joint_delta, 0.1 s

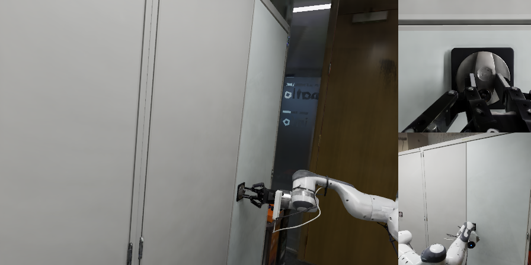R joints 102 -98 -96 -115 22 176 -32, 752 -4 242, 76 65 0, 0 0 100, 29. Camera -147 963 652, 81 -58 -9, -57 -81 9

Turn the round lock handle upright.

R513503500516514497494471
